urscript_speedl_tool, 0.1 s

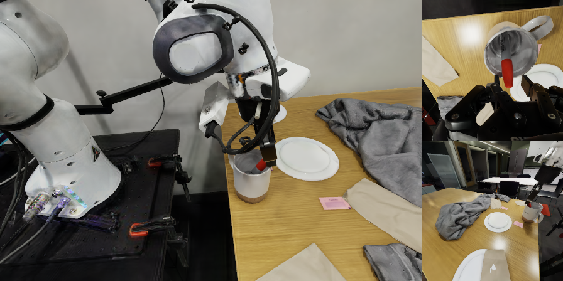R 102 327 336, 23 97 -2, 8 0 100, 44. Camera 459, -6 63 77, 100 9 0

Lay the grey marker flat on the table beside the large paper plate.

speedl(in_tool([-0.002, 0.004, -0.001, 0.00, 0.00, 0.00]), a=5)
rq_move(127)
